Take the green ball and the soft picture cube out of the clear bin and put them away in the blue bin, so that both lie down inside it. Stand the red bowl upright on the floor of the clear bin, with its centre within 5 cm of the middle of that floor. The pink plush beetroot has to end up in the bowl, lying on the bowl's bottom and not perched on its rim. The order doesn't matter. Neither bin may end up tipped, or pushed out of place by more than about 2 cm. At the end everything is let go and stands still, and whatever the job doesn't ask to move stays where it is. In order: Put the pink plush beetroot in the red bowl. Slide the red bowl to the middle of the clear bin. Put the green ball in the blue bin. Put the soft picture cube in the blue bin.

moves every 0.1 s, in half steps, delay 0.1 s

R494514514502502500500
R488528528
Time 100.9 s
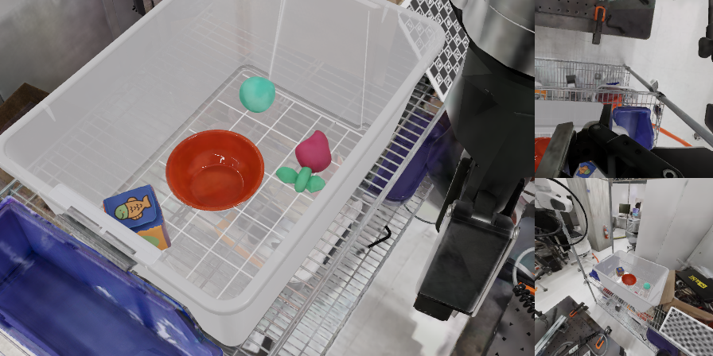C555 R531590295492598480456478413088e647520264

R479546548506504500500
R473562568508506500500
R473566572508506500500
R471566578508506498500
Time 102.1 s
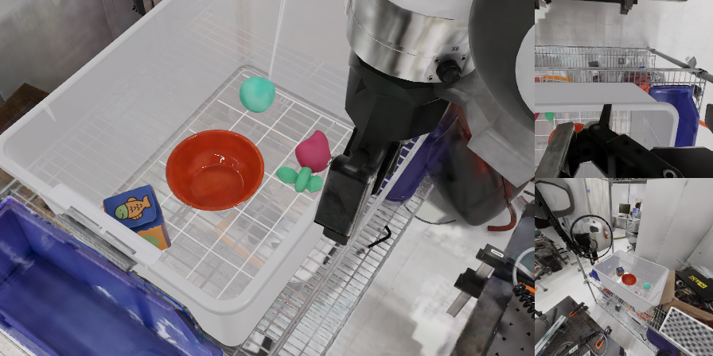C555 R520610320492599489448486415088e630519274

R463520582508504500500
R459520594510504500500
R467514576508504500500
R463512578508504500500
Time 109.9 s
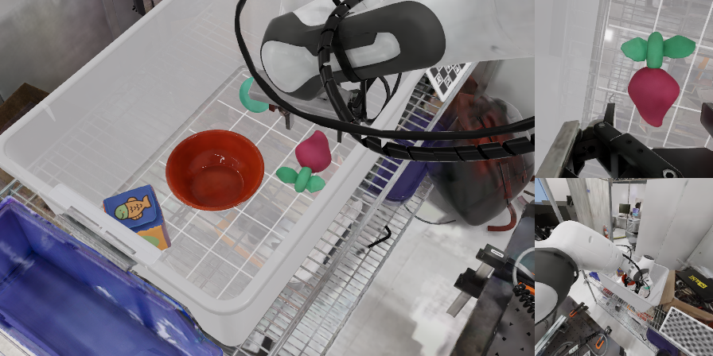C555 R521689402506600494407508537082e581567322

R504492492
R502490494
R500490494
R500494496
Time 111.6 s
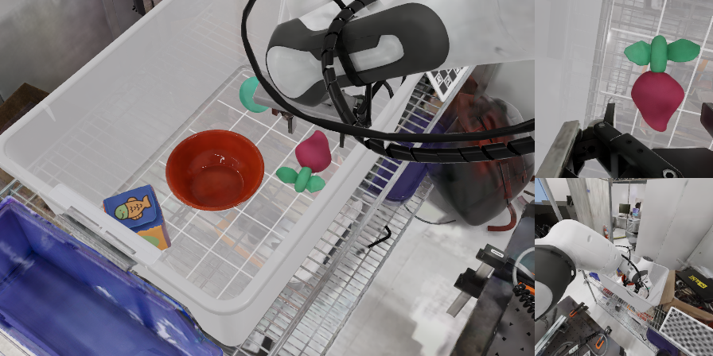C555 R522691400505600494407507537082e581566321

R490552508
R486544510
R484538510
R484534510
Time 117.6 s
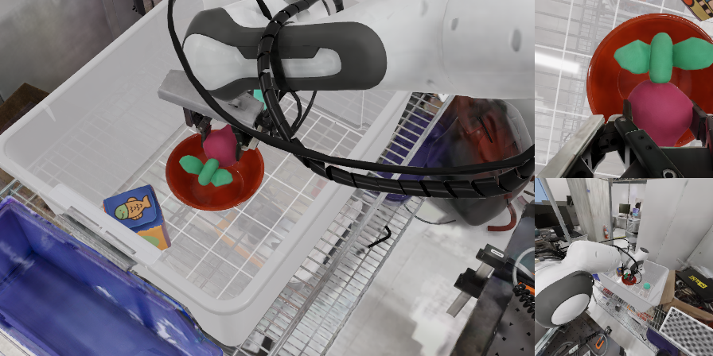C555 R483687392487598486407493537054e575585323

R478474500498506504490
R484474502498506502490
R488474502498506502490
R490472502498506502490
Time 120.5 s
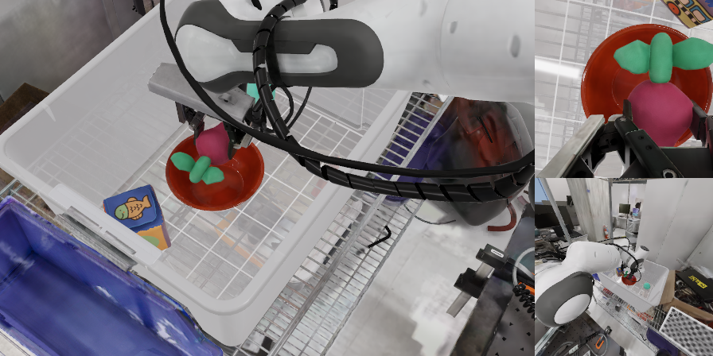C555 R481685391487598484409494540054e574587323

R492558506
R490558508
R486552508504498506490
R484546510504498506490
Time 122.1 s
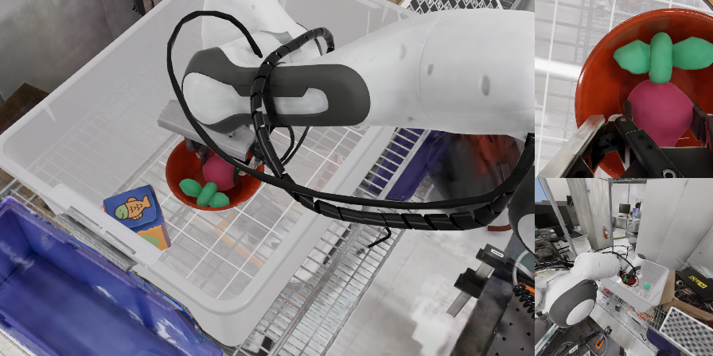C555 R482700390487598484409495541057e573596324

R484510512502498506510
R484508512502498506500
R484500514502498506500
R484490514502498506500
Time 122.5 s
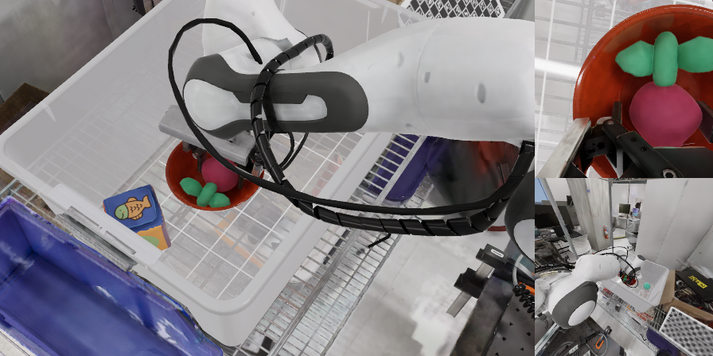C555 R482703390487598484409495540071e573599324

R486486510502498506500
R490486504
R496492500
R500496498
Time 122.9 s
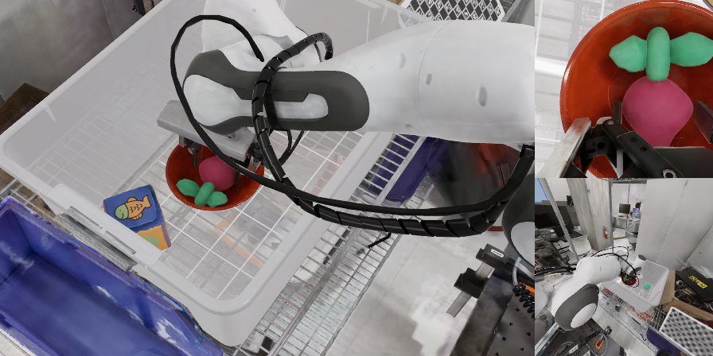C555 R479702392485598485408492539071e574600324

R502500496
R502500496
R504500498
R504500498
R504500498
R504500498
R504500498
R504500498
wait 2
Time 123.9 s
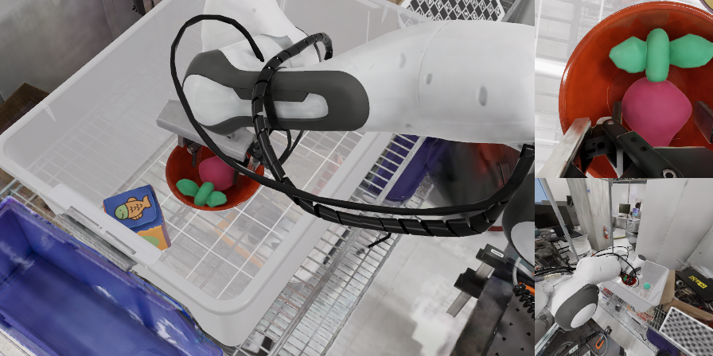C555 R479702392485598485408492539071e574600324

R502496498
R502496498
R500496498
hold
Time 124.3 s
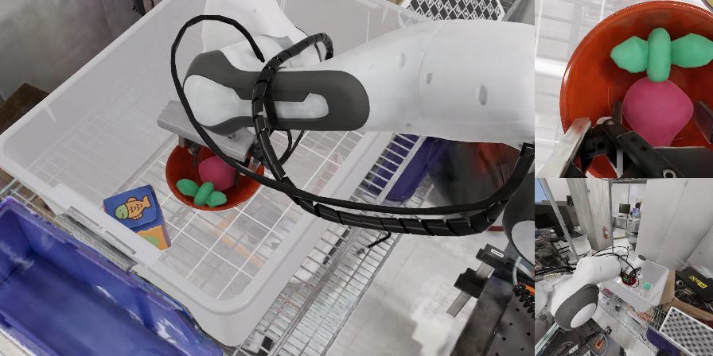C555 R480702392485598485409492540071e573600324

hold
hold
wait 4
R500476502
R502454502
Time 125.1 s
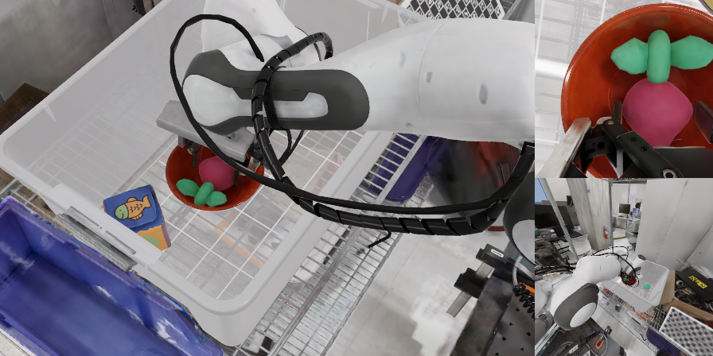C555 R479701391485598485408492539071e573598324

R512414496
R524382490502498500500
R550398475506494500462
R570426465508492500462
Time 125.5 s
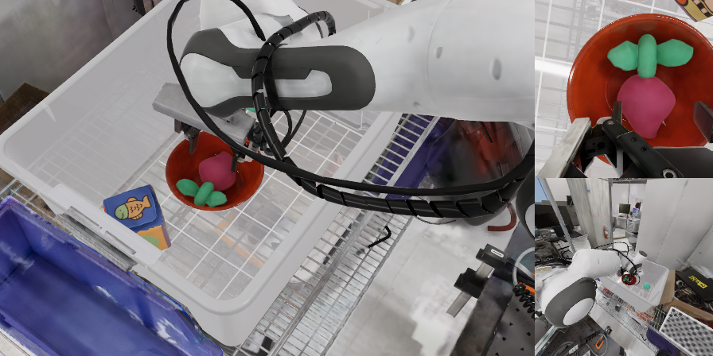C555 R479688392483598487408489538067e574587323

R584462457508492498465
R593496451504494494475
R586514457504496494484
R566512473506496498493
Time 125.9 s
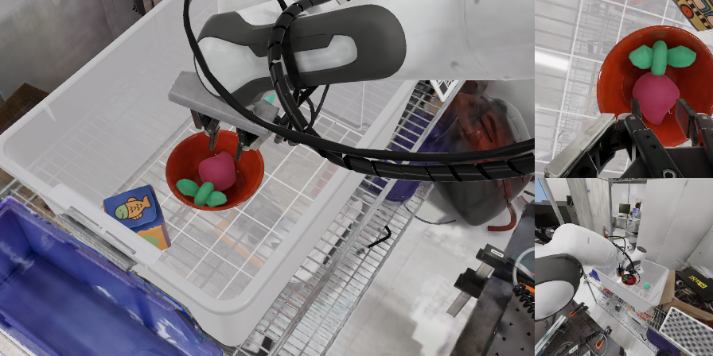C555 R486683388483598489407487534036e577571320

R548504483506498500500
R536498490506498500500
R526496494506498500500
R520496498506498502500
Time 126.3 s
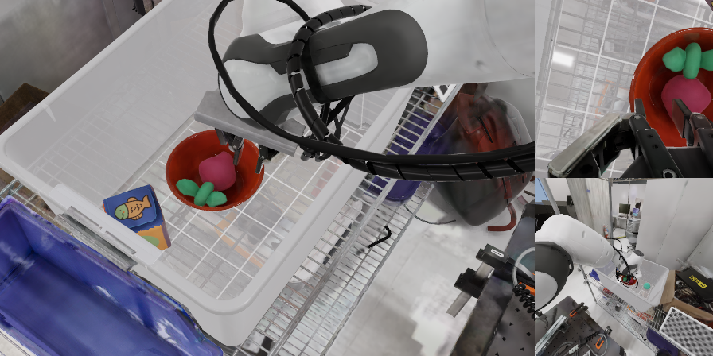C555 R494685384484598491406488532033e579564317

R518498500506498502500
R516498502506498502500
R510498504
R502494508
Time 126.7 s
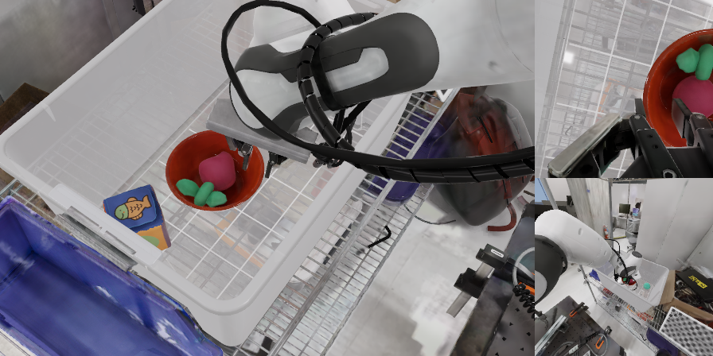C555 R497686383484598492406488531033e580561316

R498492510
R494492512
R492494512
R492494512
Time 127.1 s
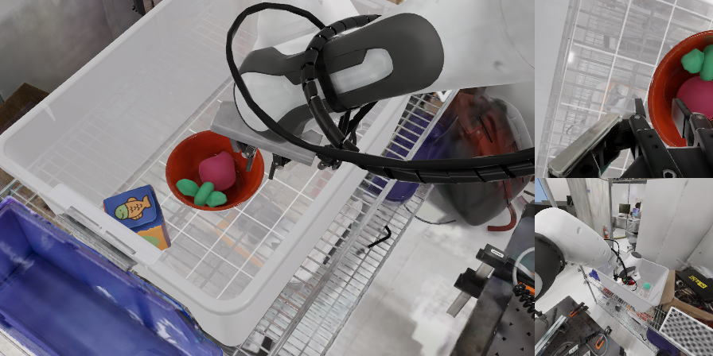C555 R498686383484598492406487531033e580560316

R492496510
R494496508
R494498506
R494500504
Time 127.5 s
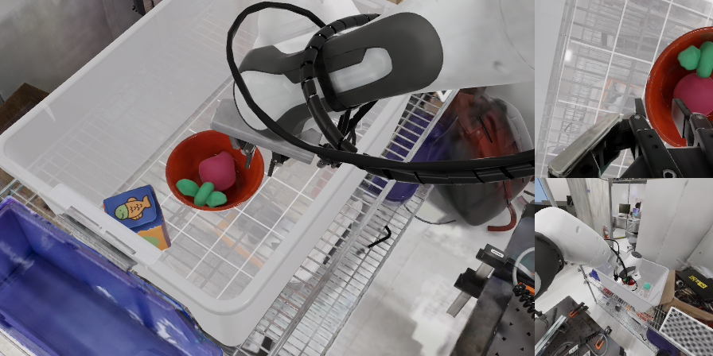C555 R498685383484598494406486531033e580560316

R494500504
R496500504
R496502504
R498502502
R498504502
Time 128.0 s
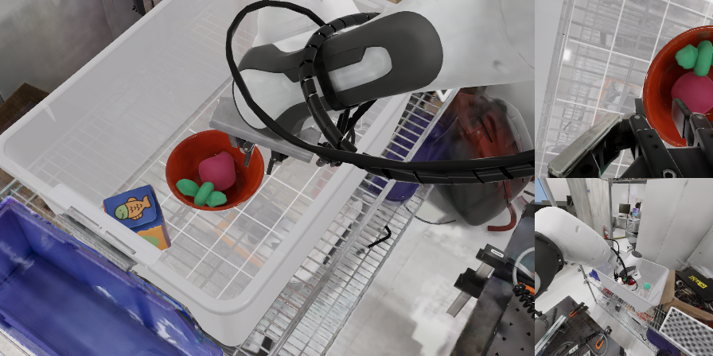C555 R497685384483598494406486531033e580560316

R498504500
R498504500
R498504500
R500504500
R500504500
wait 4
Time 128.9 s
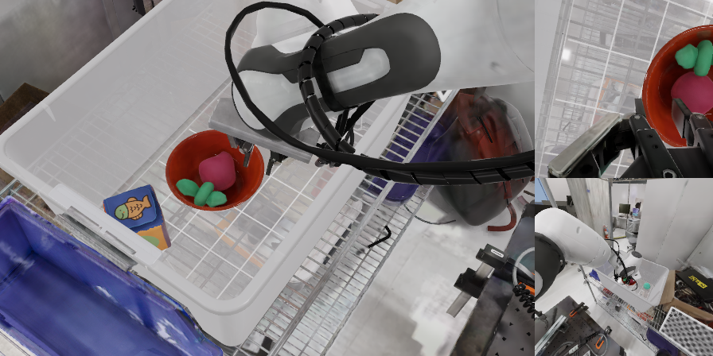C555 R497685384483598494406486531033e579561316

hold
R500516498
R498534498
R496548500
R494554500
R490550502
R488542504
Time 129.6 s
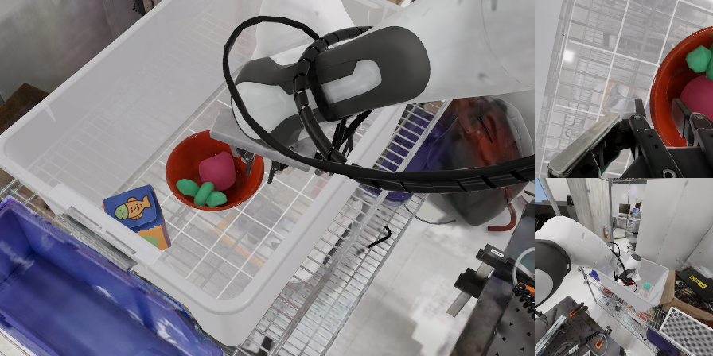C555 R498691383485599492406488531033e578564317

R486526506
R486520506
R486516504
R488518504
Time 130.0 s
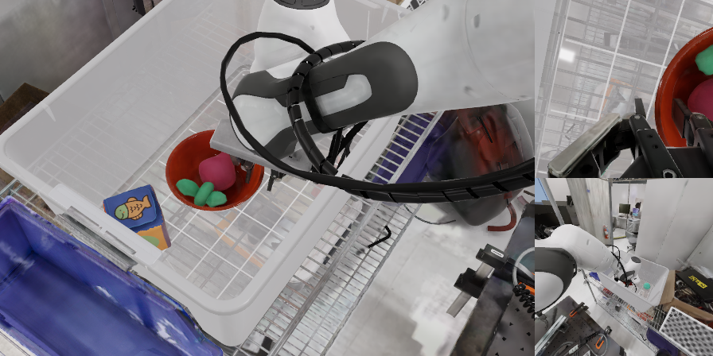C555 R498696383485599492406488531033e577567318

R488520502
R490520502
R490518502
R490514504
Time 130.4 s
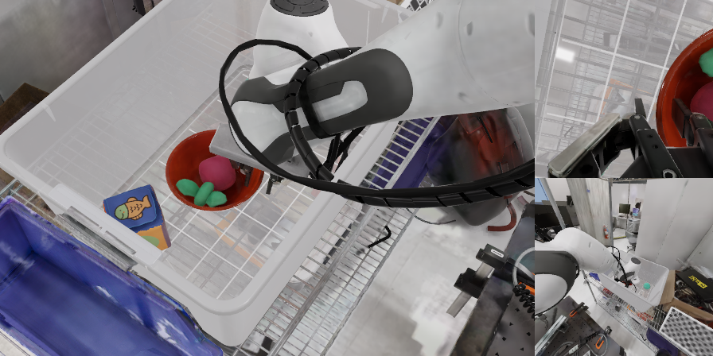C555 R497699383485599492406488531033e576569318

R490508504504500504468
R490504504504500504468
R490502502504500504472
R492500502504500504481
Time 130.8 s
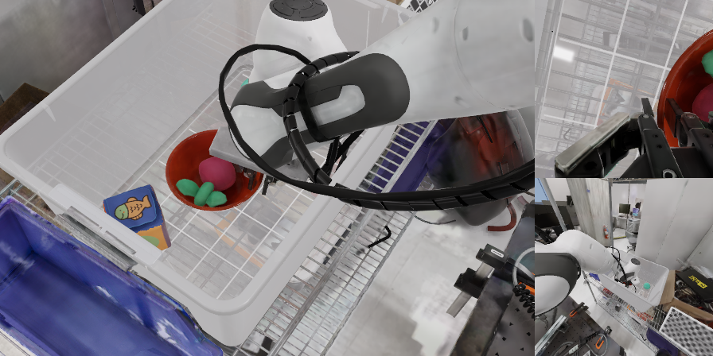C555 R497699384485599493406488531013e576570318

R494504500502500502487
R500508498502500502488
R502508496500500500488
R504508496
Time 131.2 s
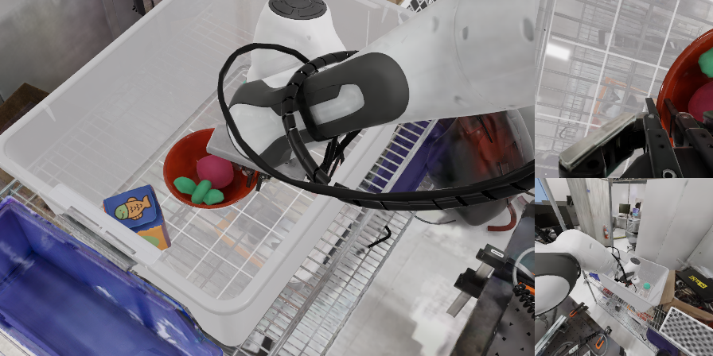C555 R496699384484598494406486530012e576570318

R506508494
R506508494
R506508496
R506508496
R506508496
R506508496
R506508496
R506508496
R506508496
R506508496
R506508496
R506508496
R506508496
R506508496
R506508496
R506508496
R506486496
R506464496
R508440494500504498490
R512416492498508498490
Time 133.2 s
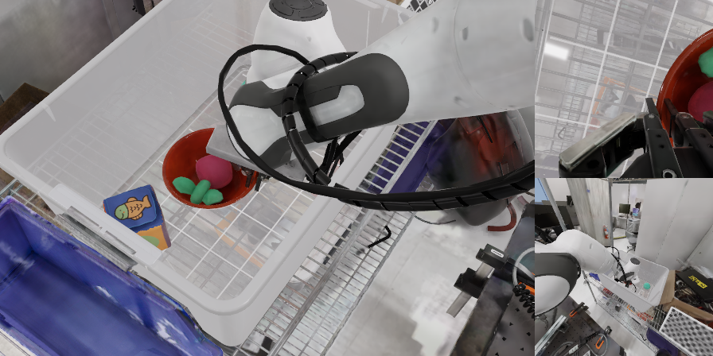C555 R495698385483598495406485530011e576569318

R524422484498522498490
R540438474498536498492
R550456469498546496493
R548464473500550498493
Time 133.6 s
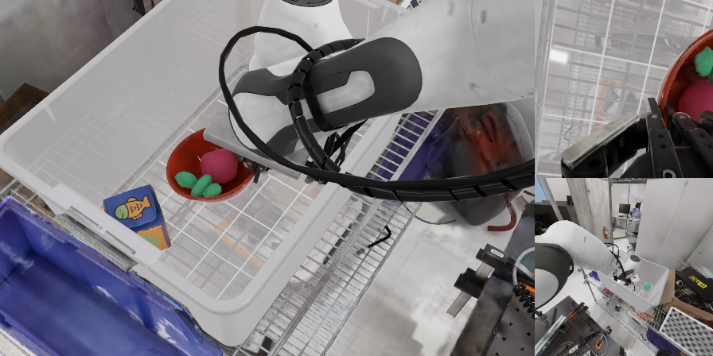C555 R496692384482598496409485539007e578565316

R538474478502542500493
R528478484502532500493
R522478490500522500493
R518482494500516498493
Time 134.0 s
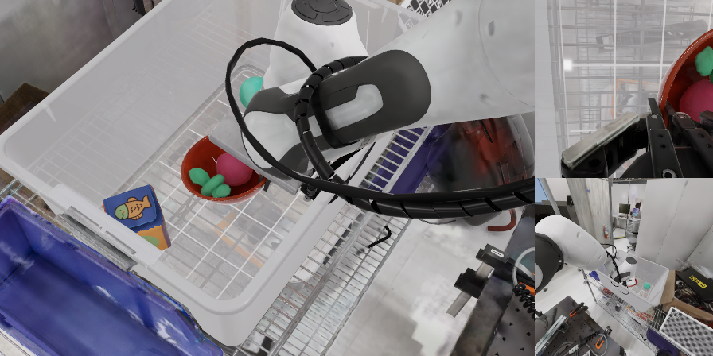C555 R500693381481598499418485555007e578561313

R516486498500512498493
R514492500500510498493
R514498500500508498493
R514498500500506498493
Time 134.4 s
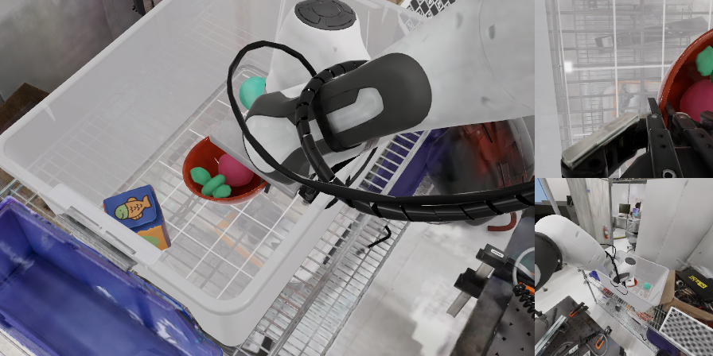C555 R500694380481598500419485557007e578560313

R514498500500506498493
R514498500500506498525
R512498500500506498525
R512496502500506498523
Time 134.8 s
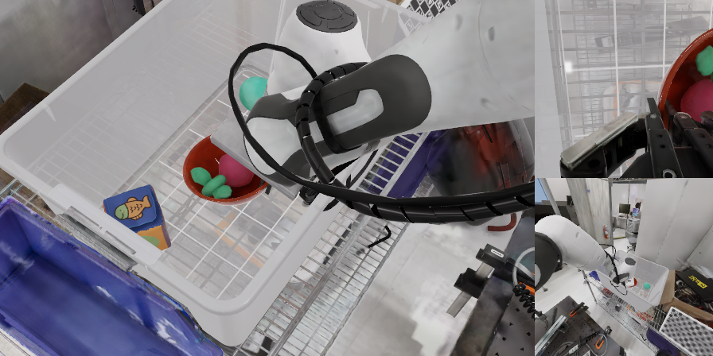C555 R501694380481598500419485557014e577560313

R504488506500506498514
R498482508502504500506
R496482504
R494482500
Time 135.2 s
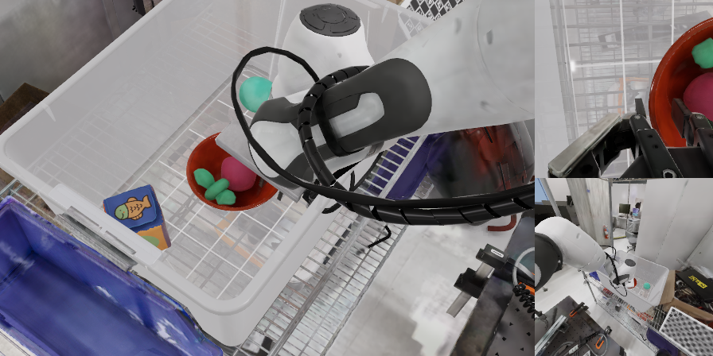C555 R503695380482598500420486559033e577561312

R494486498
R498492498
hold
R504502498
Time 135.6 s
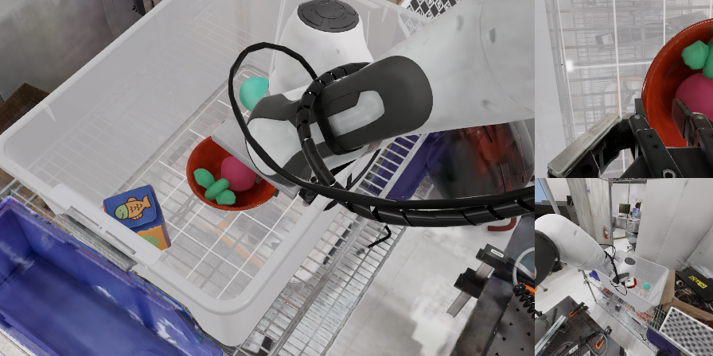C555 R502693381482598501421485559033e577560312

R504502498
R504502496
R504502496
R504502496
R502502496
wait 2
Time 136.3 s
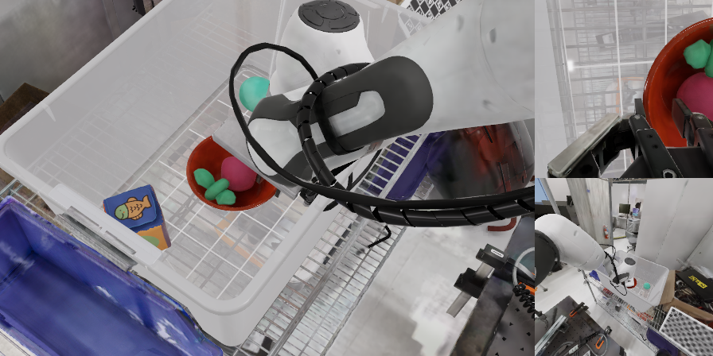C555 R502694380482598501421485559033e577560312

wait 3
R502478504
R506458506
R498446530498502496540
R491440554498502492540
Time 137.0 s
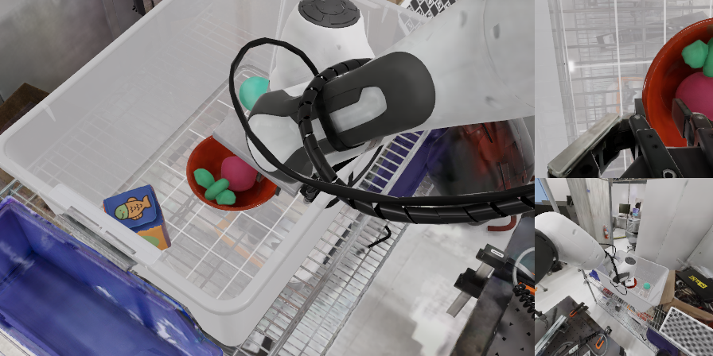C555 R502690381482598500421486559036e578559312

R485448562500502490540
R471466580502502486537
R463484588504504484529
R453500601504504484520
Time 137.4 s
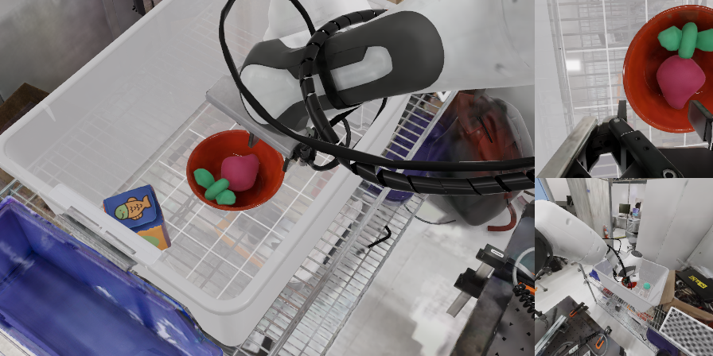C555 R501681388486599498421490561067e579559312

R459516584506502486512
R461524592508502490500
R465526600510502490500
R465520614510502492500
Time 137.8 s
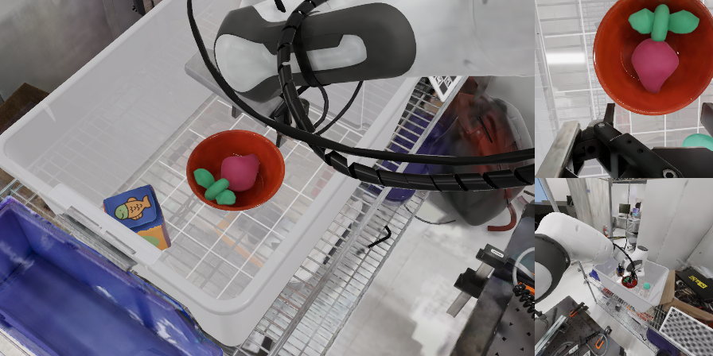C555 R497679397491600498421494562082e576567316

R473518594510502494500
R479522598514502500500
R483526602518500502500
R487528610522500504500
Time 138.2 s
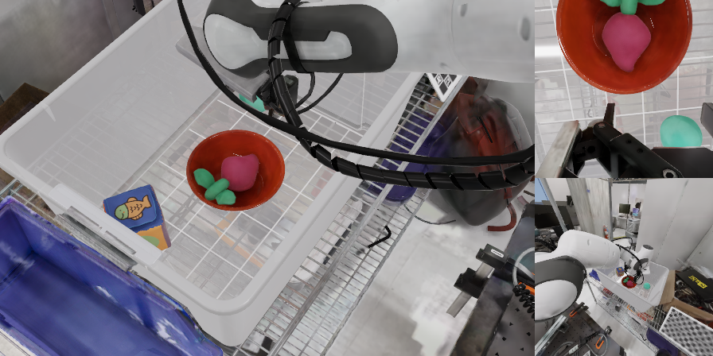C555 R494679411492600503422492562083e575580322

R491526588518500504500
R497528584520498508500
R499526576522498510500
R499524574524496512500
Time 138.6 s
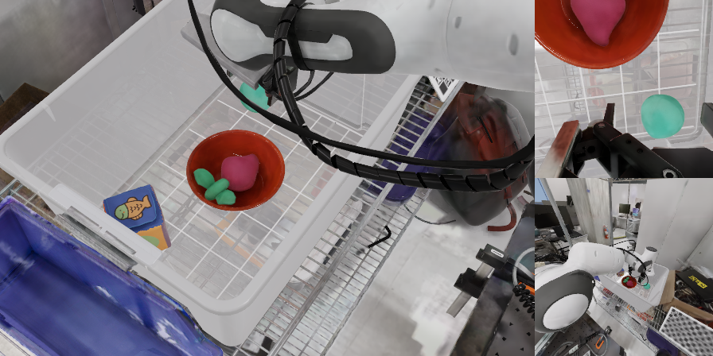C555 R494681420489599509423486562083e576587326

R501522566522494510500
R503522556518494510500
R502522542514494506500
R502520534512496506500
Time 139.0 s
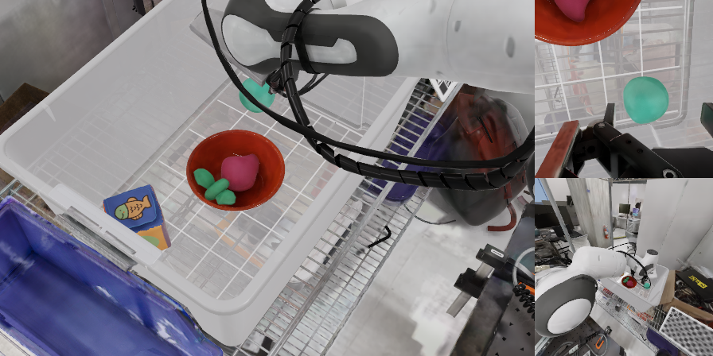C555 R495682428485597517423478560083e577589327

R500520530512496506500
R500520530512496508500
R504520530512494508500
R506522530512494508500
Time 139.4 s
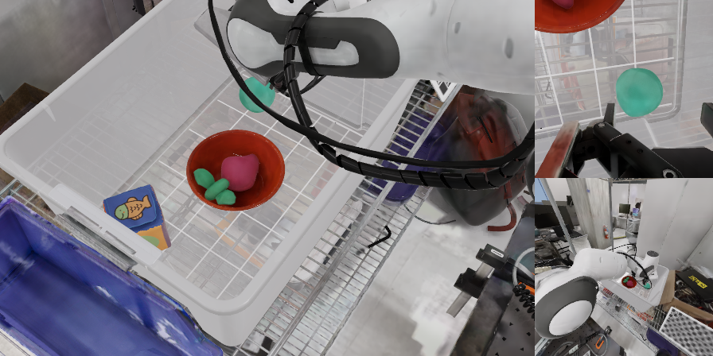C555 R495682432483596521424474559083e578589328

R504520524510496508500
R500518516506496506500
R498516510504496506500
R496516508504496506500
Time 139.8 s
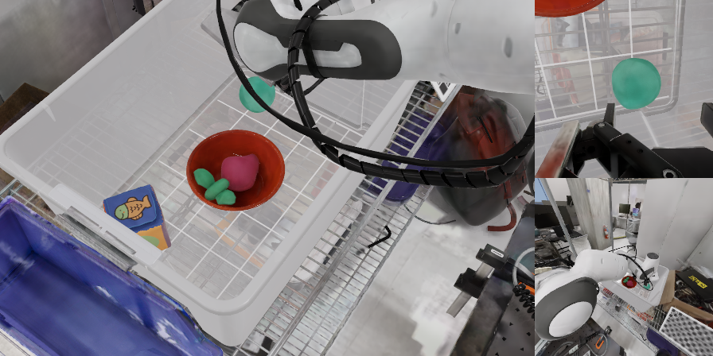C555 R496683434482595524424471558083e578589328

R496516506504496506500
R496516506502496504500
R498514504
R498510504
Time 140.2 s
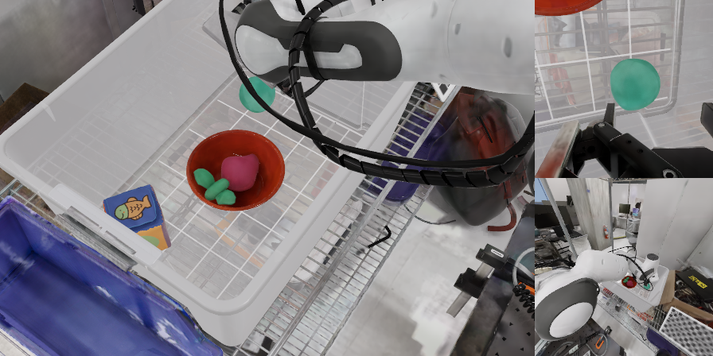C555 R496684435480595524423470557083e578590328

R496504504
R496500502
R496498502
R496498502
